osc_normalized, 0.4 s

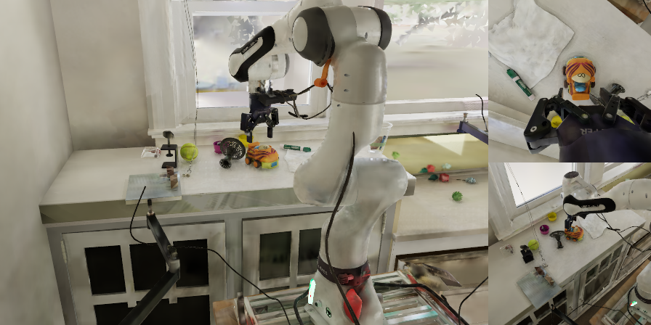R 535 57 82, 0 0 -100, -41 91 0, 88. Camera -773 439 523, 91 -23 -36, -24 -97 0

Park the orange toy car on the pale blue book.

[-0.004, 0.005, -0.172, 0.000, 0.005, 0.024, -0.99]
